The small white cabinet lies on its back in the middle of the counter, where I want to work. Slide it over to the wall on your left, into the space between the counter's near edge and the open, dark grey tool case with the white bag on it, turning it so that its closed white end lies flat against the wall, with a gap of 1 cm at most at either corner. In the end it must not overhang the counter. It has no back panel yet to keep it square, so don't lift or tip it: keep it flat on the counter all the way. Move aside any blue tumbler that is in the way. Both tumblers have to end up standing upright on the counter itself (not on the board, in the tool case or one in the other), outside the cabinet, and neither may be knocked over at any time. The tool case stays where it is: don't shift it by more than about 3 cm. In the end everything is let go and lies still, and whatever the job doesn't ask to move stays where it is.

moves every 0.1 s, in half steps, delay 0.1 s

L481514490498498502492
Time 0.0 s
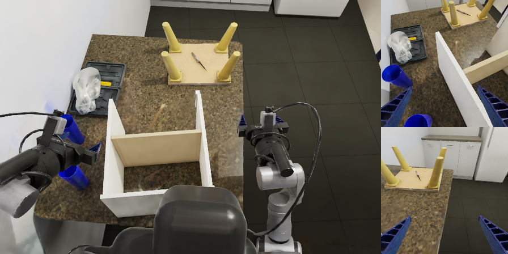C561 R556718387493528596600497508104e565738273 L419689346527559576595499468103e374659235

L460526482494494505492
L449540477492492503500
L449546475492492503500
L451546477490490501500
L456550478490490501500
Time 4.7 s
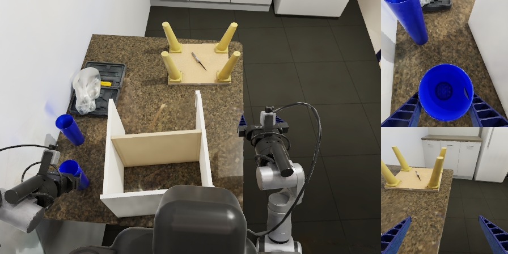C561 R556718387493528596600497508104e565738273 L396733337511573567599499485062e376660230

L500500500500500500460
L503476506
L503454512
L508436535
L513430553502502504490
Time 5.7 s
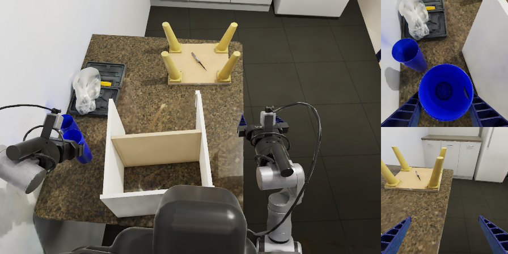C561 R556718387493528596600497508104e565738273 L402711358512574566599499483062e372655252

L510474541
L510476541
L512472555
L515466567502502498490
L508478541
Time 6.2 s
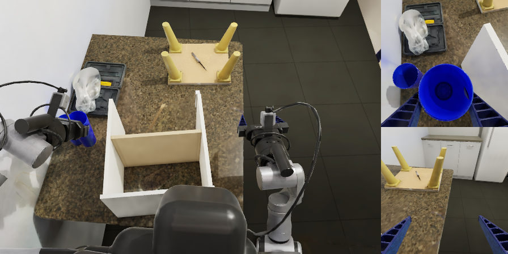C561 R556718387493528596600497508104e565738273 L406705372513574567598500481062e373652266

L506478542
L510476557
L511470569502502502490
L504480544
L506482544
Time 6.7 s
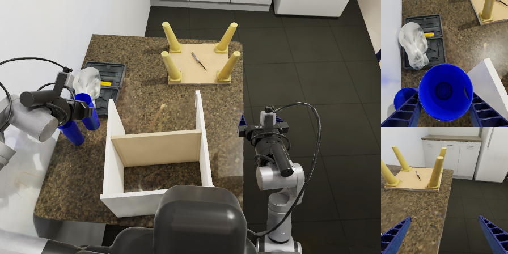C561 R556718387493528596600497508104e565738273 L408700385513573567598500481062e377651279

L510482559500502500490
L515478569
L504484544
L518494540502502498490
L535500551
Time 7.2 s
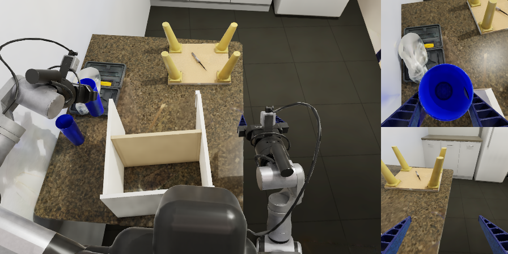C561 R556718387493528596600497508104e565738273 L411697398514573567598500480062e383650291

L544504558
L524500536
L529508527500502500490
L544514534
L558520540
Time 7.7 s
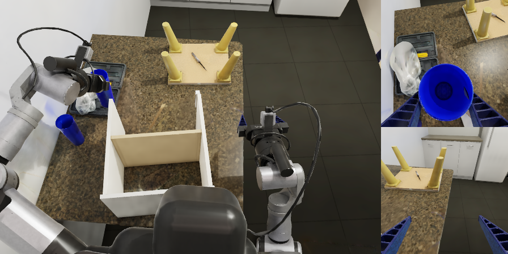C561 R556718387493528596600497508104e565738273 L422700408516573566597500477062e390651301

L531512525
L534516519500502500490
L547522525
L563528528500504500490
L534516519
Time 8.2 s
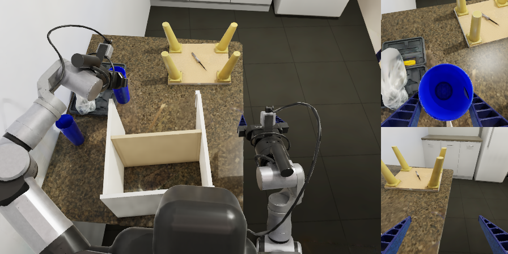C561 R556718387493528596600497508104e565738273 L435705415517573566597500476062e399652310

L534518515
L548524519500502500490
L565532522
L534518515
L536520514
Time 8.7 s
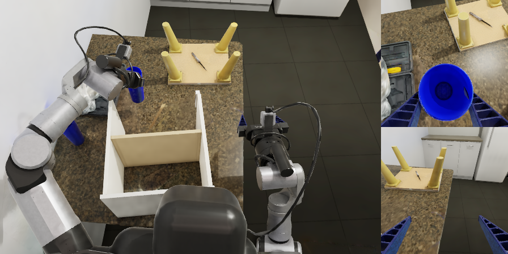C561 R556718387493528596600497508104e565738273 L446710420518573566597500474062e408655316

L546526519500502500490
L562536520
L534520515
L533524513
L542532518500500500490
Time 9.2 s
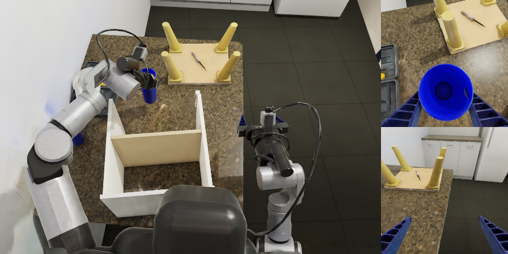C561 R556718387493528596600497508104e565738273 L457716424518573566596500473062e417659321

L556542516
L529524513
L521524510500502500490
L521526512
L527530509
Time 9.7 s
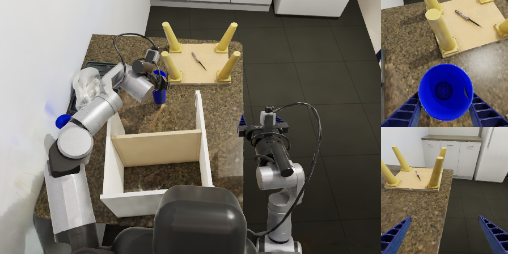C561 R556718387493528596600497508104e565738273 L467725427519574565596500471062e425664324

L519520508
L515514505
L508512503
L504514504
L502514502
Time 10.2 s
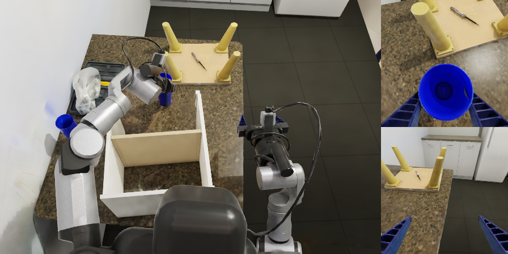C561 R556718387493528596600497508104e565738273 L471730429520573565596500472062e430667326

L502512502
L502510502
L502510502
L502510502
L502508500
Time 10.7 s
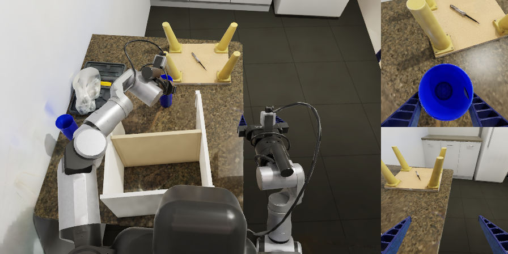C561 R556718387493528596600497508104e565738273 L471732429519573565596500472062e431669326

L502506500
L502506498
L502506498
L500504498
L500504498
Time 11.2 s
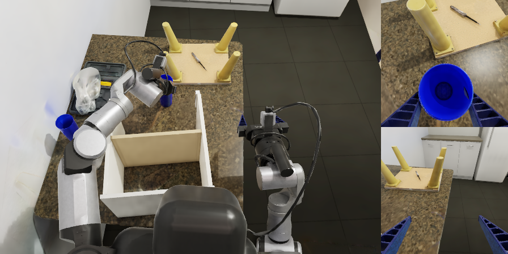C561 R556718387493528596600497508104e565738273 L471732429520573566596500472062e431670326

L500506498
L500504498
L500504498
L500504498
L500504498
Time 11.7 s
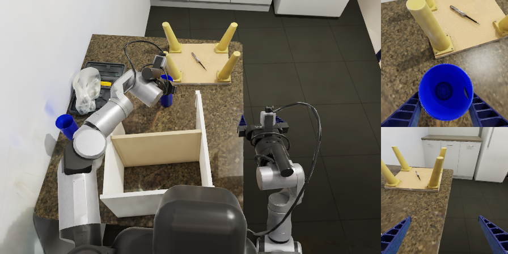C561 R556718387493528596600497508104e565738273 L471732429520573566596500472062e431670326

L500504498
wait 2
L500504498498500500526
L500504498498500500526
L500500500500500500522
L505490506
L505492506
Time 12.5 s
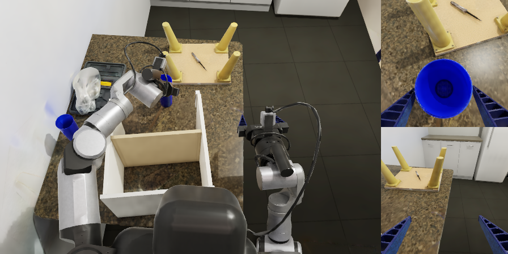C561 R556718387493528596600497508104e565738273 L471733429520574565596500471087e430669326

L502496502
hold
L497474492
L492454483
L475430474500498502500
L466424463500496502500
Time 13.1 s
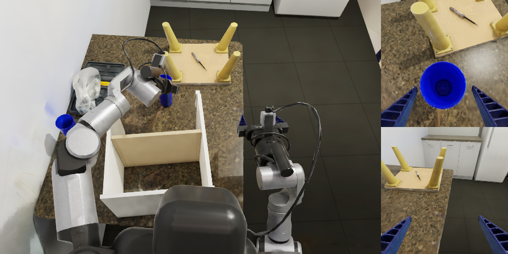C561 R556718387493528596600497508104e565738273 L469725425519574565596499472087e425664324

L454436466500492502508
L447460469498490502508
L441470472498488502500
L464482486500494502500
L461486488500496500500
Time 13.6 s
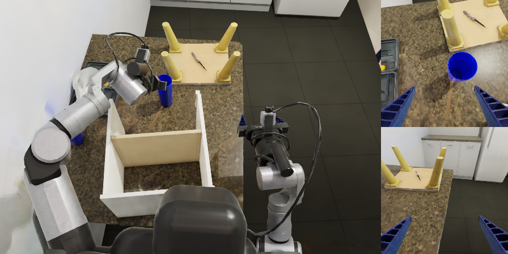C561 R556718387493528596600497508104e565738273 L458713419513574566598500480095e413654318

L442484484498492500500
L426478483498488500500
L461488488500492500500
L457490490500492502500
L442488486498492502500
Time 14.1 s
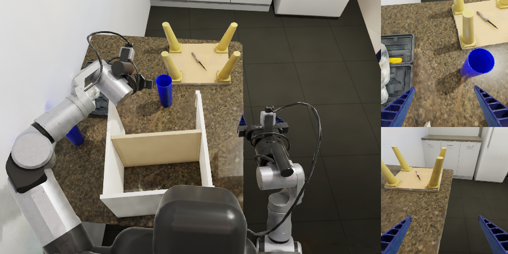C561 R556718387493528596600497508104e565738273 L446709415509574566599500487095e406652314

L424482486498490500500
L457490490
L457490490500494500500
L442488486500492500500
L424484486498490500500
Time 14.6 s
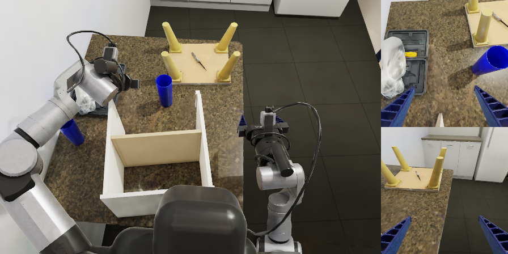C561 R556718387493528596600497508104e565738273 L430705412504575566600500495095e400650309

L457492490498494500500
L455494489500492500500
L440494482500492500500
L425494477500490502500
L456500484500494502500
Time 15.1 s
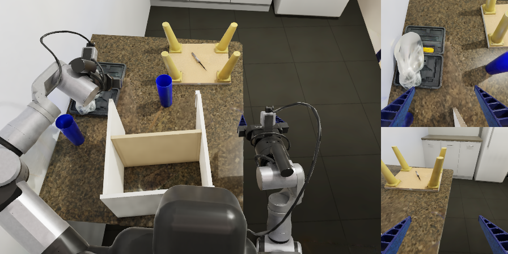C561 R556718387493528596600497508104e565738273 L416703408499575566600500501095e393650303

L460506480500494500500
L445508469500492500500
L430512463498490500500
L462510478498494500500
L463514474500494500500
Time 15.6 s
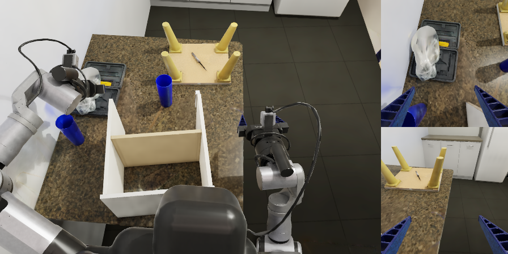C561 R556718387493528596600497508104e565738273 L404704402495575566600500507095e386650295

L452520463500492500500
L439526454500490502500
L467518473
L471522469500496500500
L464526459502494500500
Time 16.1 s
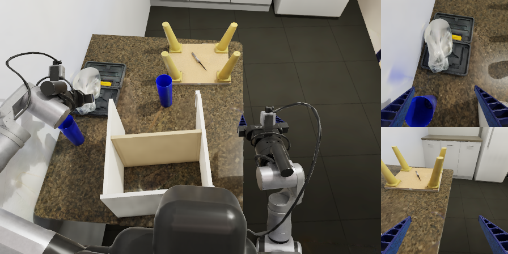C561 R556718387493528596600497508104e565738273 L394708394491574567599500513095e380651287

L457530456500494500500
L472524467
L477520472500496500500
L481520476
L486518479
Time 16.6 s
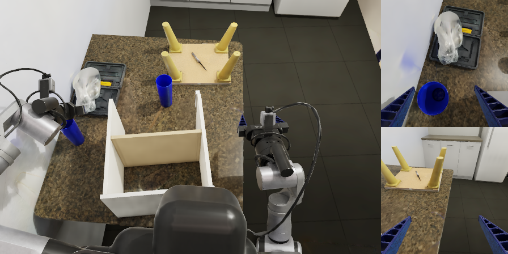C561 R556718387493528596600497508104e565738273 L387713385489574567599500517095e376652279

L486514483500496500500
L488512485
L491510487
L491508491
L491508491
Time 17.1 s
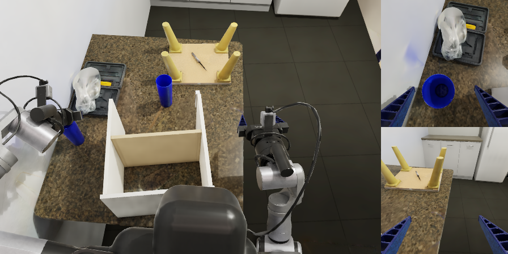C561 R556718387493528596600497508104e565738273 L385716382488574567598500518095e375653275

L491508491
L491508491
L491508493500498502500
L493506495
L498504496
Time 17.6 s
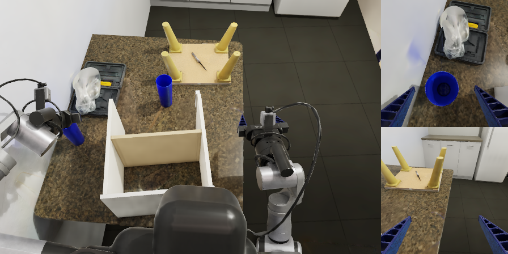C561 R556718387493528596600497508104e565738273 L384717381487573567598500519095e374653274

L496502496
L496502496
L496502498
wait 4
L496516504
L495530509
L497542508
L499540506
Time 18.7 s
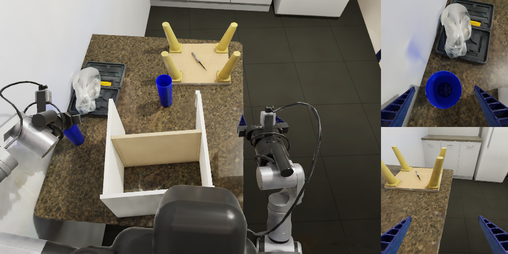C561 R556718387493528596600497508104e565738273 L383722382487573567598500519095e374653275

L500536502
L500524502
L502520502
L502518502
L502516500
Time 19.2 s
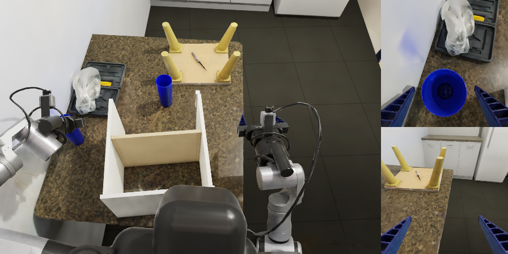C561 R556718387493528596600497508104e565738273 L382729383487573567598500519095e375654277

L502512500
L504512502
L504512502
L502510500
L502510500
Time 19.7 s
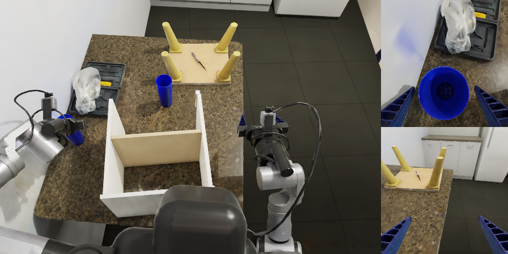C561 R556718387493528596600497508104e565738273 L382731383487573567598501519095e375655278

L504508502
L504504502
hold
hold
hold
L502500500502500498460
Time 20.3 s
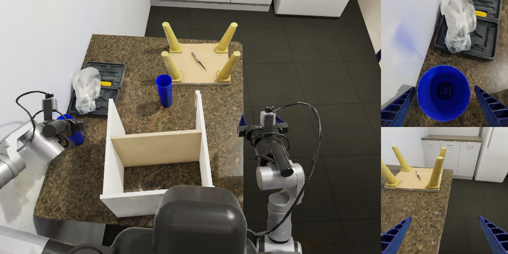C561 R556718387493528596600497508104e565738273 L382732383487573567598500519095e375655279

L502500500502500498460
L500500500500500500460
L500500500500500500460
L500500500500500500460
L500500500500500500460
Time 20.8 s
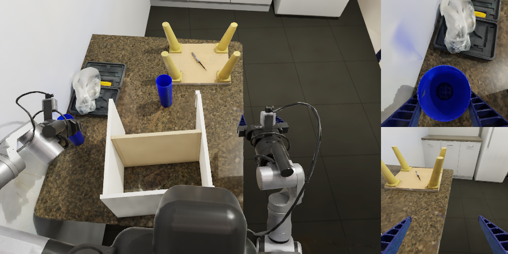C561 R556718387493528596600497508104e565738273 L383732383487573567598500519061e375655278

L504476504
L509452505
L525426524504498498490
L538418534
L559418548
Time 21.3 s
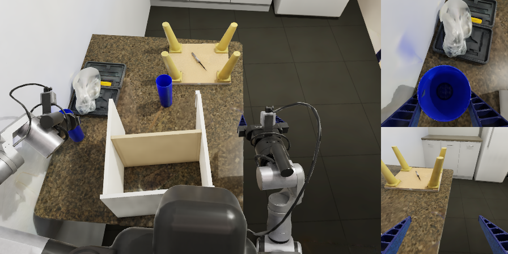C561 R556718387493528596600497508104e565738273 L387721385487574566598499521061e377653281

L568420555502498500490
L566438554
L555454551
L549464545
L533472531502498500490
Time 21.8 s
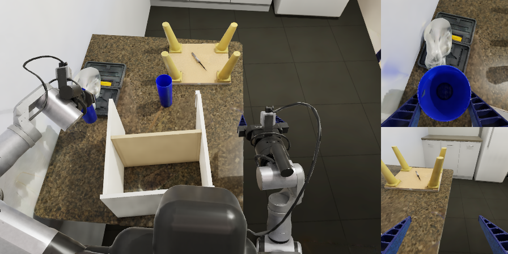C561 R556718387493528596600497508104e565738273 L402708398486574566598500521061e385650294

L535482533
L543488544
L554486553
L532490535
L532500535
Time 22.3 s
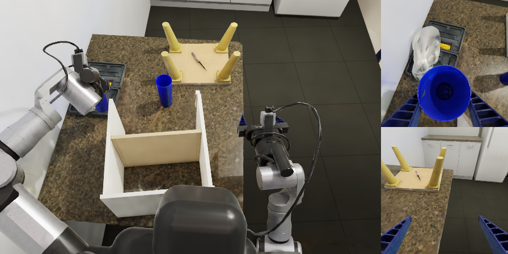C561 R556718387493528596600497508104e565738273 L412705407486574566598500522061e394650305

L541508546502498500490
L552514553
L528508537
L528512533
L540520540
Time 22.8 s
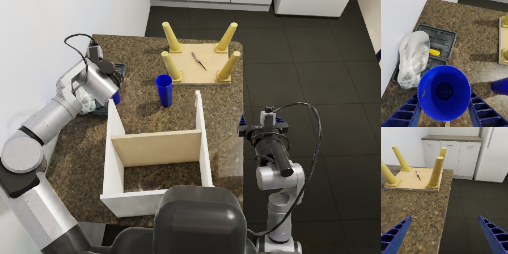C561 R556718387493528596600497508104e565738273 L421708417484573566597500523061e405652314

L553526545
L529516531
L528524523500496498490
L541536526
L551546527
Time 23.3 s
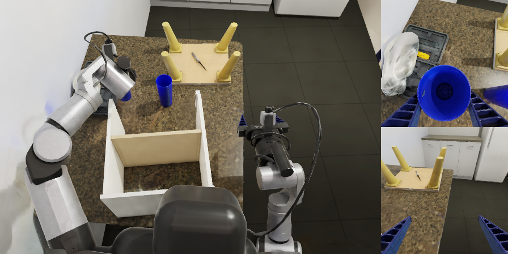C561 R556718387493528596600497508104e565738273 L433716425485574566597499523061e416657320

L526528517
L513530511
L511536509
L513540505
L509530505
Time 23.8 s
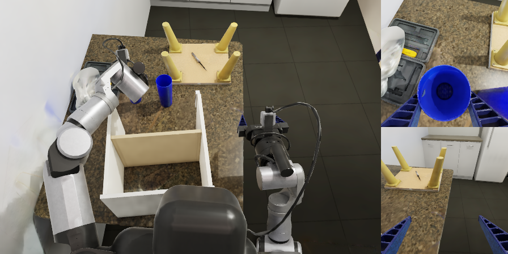C561 R556718387493528596600497508104e565738273 L438725428485574566597499524061e424663324

L507520505
L502516504
L500514504
L500516502
L500512502
